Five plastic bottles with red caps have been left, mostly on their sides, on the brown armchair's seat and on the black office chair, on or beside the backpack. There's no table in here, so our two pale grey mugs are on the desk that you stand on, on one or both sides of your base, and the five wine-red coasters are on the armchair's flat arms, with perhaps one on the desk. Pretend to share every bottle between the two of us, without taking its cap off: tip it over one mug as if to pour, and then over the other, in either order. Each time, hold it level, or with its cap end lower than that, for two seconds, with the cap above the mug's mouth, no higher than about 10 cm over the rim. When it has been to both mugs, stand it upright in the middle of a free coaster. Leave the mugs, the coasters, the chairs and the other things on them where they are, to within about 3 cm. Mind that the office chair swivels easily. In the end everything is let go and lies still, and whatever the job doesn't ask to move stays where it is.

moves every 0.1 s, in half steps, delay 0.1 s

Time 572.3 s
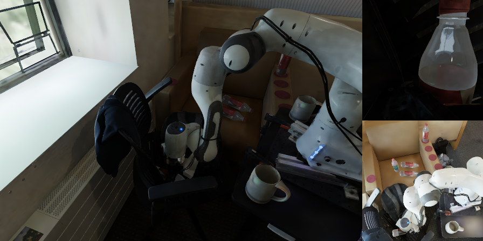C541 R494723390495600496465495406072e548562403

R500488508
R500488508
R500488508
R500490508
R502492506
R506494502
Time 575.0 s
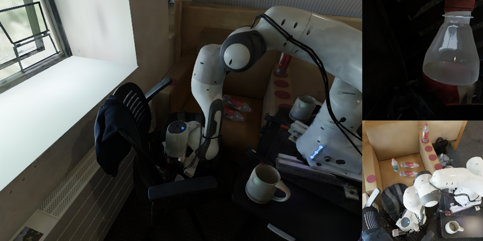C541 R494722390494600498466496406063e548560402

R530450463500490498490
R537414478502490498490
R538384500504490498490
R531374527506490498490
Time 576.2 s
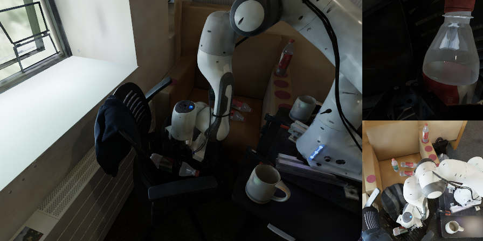C541 R500698390493600496475495403063e551536404

R500492510
R498492510
R498494510
R500496506
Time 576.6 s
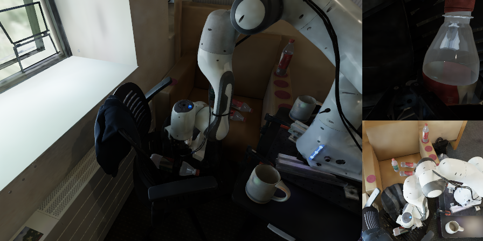C541 R500697390495600497477496403063e552535405

hold
hold
hold
hold
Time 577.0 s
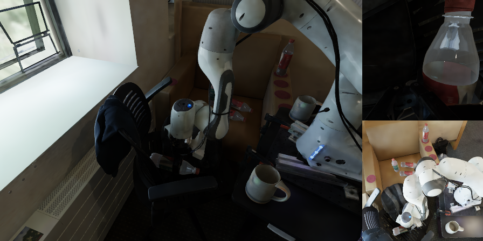C541 R500697391495600497477496403063e552535406

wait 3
R496494500500506500490e500496496
R488474497502518498490e504478496
R480442491502534494490e514452495
R477404483502554490490e528420493
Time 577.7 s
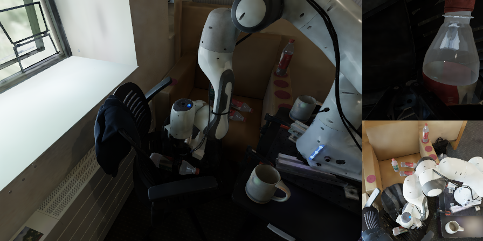C541 R500696391495600497476496403063e552534406

R483362473501570484490e544388488
R502328464503582478490e561360481
R532302451507590472490e581340470
R571286439511596466490e598330458
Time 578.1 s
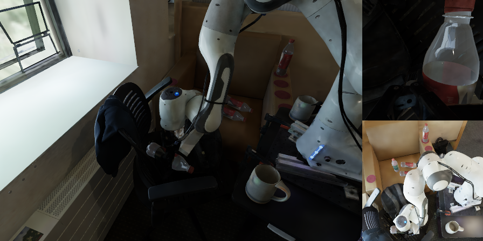C541 R495678386503600498444500417063e558520404

R613282429516598459490e615328439
R655286425522598453490e629334420
R691298426530594449490e640346402
R646360454527566465490e607392421
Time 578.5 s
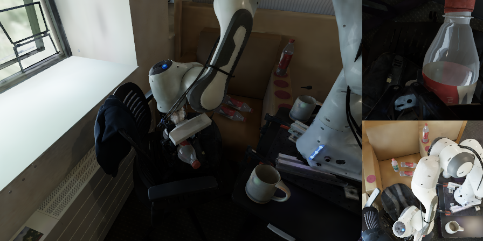C541 R506651375522598498417517447063e570501399

R658376457533564465490e608406411
R676386458538566460490e610420401
R704386451546572454490e617428385
R706392455552568456490e621436371
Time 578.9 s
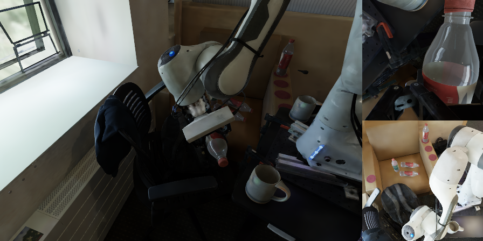C541 R538629365549587501414548485063e587484385

R691406464556562460490e614450367
R661424473555552468490e601466376
R619440479545542476490e584480396
R569458483532530489490e561488421
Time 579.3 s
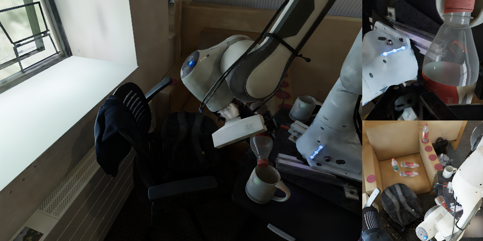C541 R569616359571571504430568523063e600477370

R526476493520520497490e538494448
R494486496508512504490
R480490491502508506490
R473492487498508506490
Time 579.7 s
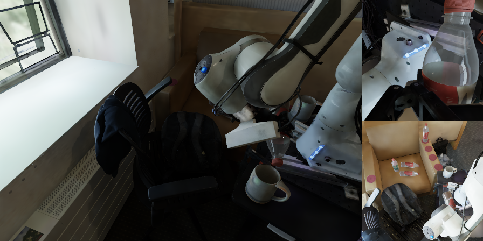C541 R579613359575566507436568536063e606476362

R471492483498506506490
R471492483498506506490
R471492485498504506490
R476494489
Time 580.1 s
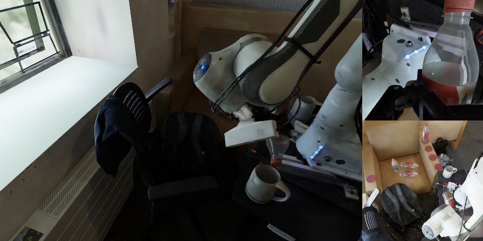C541 R578613359575566505437568538063e607476362

R486496495
R494498496
hold
hold
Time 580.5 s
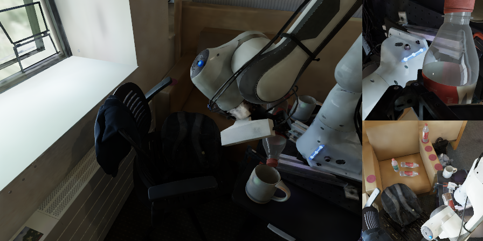C541 R575612357573568504435566538063e607476361

hold
hold
hold
hold
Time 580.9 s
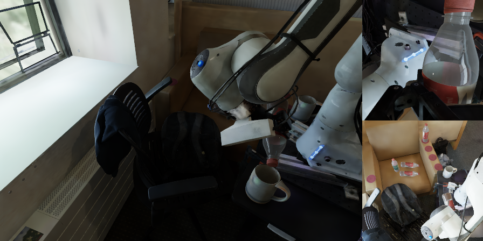C541 R575612357573568504436566538063e607476361

hold
hold
hold
hold
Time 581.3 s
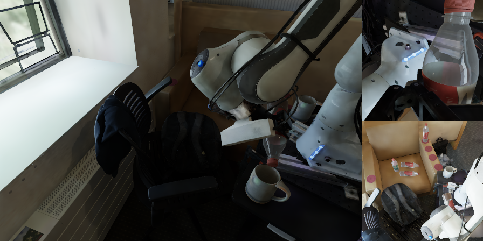C541 R575612357573568504436567538063e607476361

hold
hold
hold
hold
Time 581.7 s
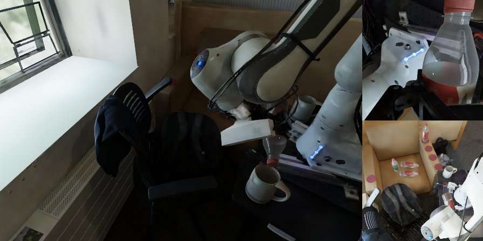C541 R575612357573568504436567538063e607476361

hold
hold
hold
hold
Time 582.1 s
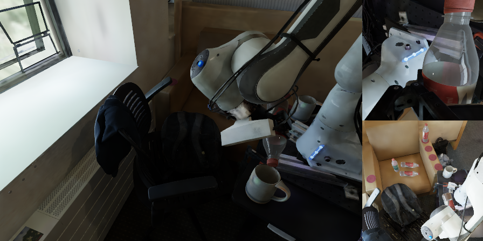C541 R575612357573568504436567538063e607476361

hold
hold
hold
hold
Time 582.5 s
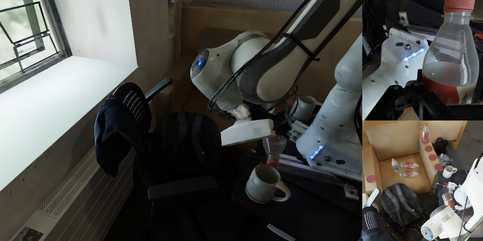C541 R575612357573568504436567538063e607476361

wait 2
R497500514e498500504
R488500547500508502490e495500514
R480502599500518504490e491500528
R479504663502530506490e488498547
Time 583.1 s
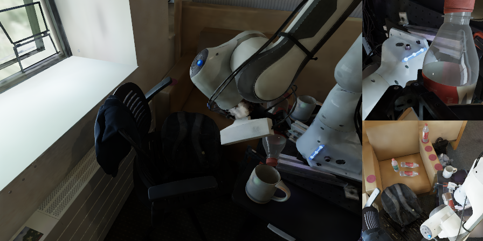C541 R575612359573568503437567540063e606476362

R493506720500540508490e489498565
R525508761500548510490e495498580
R574508783500554510490e506500590
R569510701498538508490e507500568
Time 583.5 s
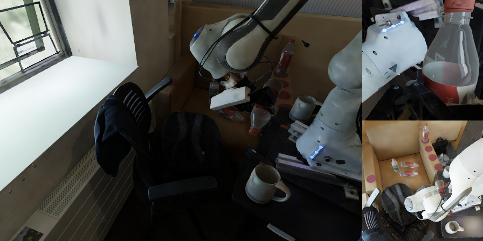C541 R575611391571570489446564555063e606476370

R610510693500538506490e517500567
R656508685502540506490e529500565
R719502693504546504490e547500564
R676504639502534504490e538500546
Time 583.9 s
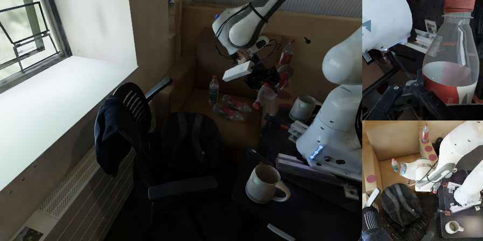C541 R595612422565571472461562568063e609476380

R703506607500536504490e544502544
R715506573500534502490e546502536
R740502552502534500490e553502530
R739502526500534500490e553502524
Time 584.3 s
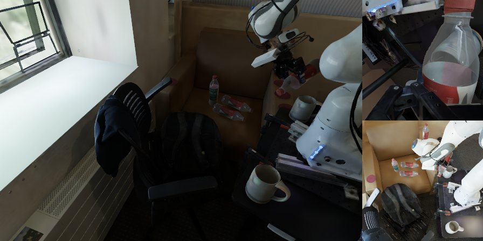C541 R628611437556571458479562575063e616476387

R698502503500526500490e545502516
R632504498500516502490e530502511
R566504505e514502507
R525502513
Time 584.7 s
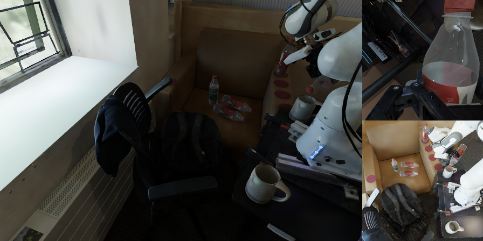C541 R658611436548570447493563577063e623476389

R507502518502490502490
R503502520502488502490
R503502518502490502490
R505502518502490502490
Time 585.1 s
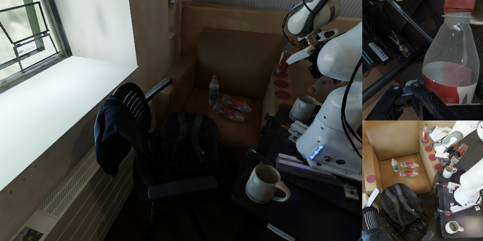C541 R659611436547570447494563577063e624476389

R505502514500492500490
R504500510
R502500506
hold
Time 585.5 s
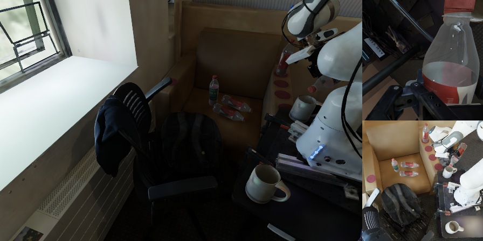C541 R659611438549570449491563577063e624476390

hold
hold
hold
hold
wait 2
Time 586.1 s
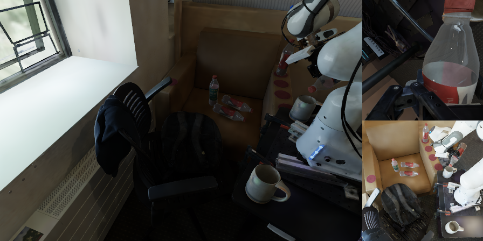C541 R659612438549570449490563577063e624476390

hold
hold
hold
hold
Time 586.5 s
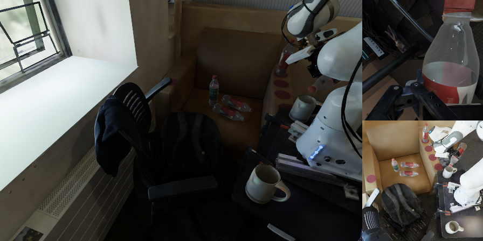C541 R659612438549570449490563577063e624476390

hold
hold
hold
hold
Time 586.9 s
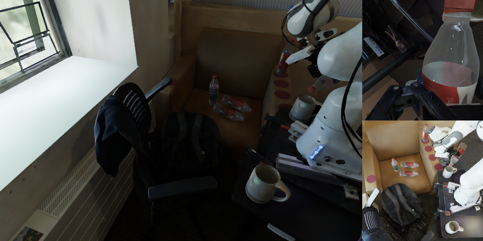C541 R659612438549570449490563577063e624476390

hold
hold
hold
hold
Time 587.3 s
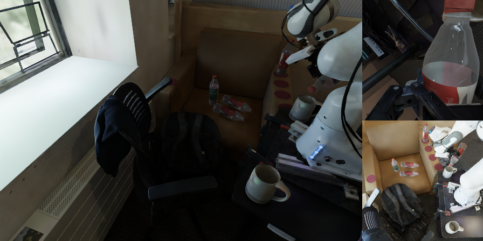C541 R659612438549570449490563577063e624476390

hold
hold
hold
hold
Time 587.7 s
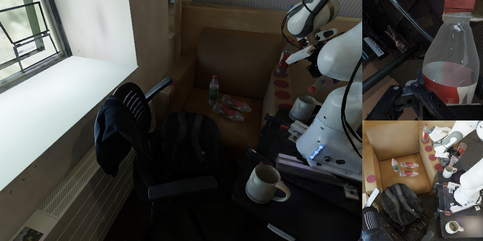C541 R659612438549570449490563577063e624476390

hold
hold
hold
R496502502500500502490e500500500
